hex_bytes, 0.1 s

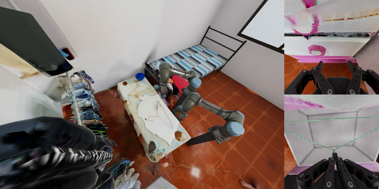R 281 1433 930, 14 99 8, -42 -1 91, 4. L 427 1515 538, -62 71 -33, -47 0 88, 88. Camera 1715, 1 83 56, 100 -1 0

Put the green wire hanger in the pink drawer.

8817F98BD801874807FF0800800800800800800000
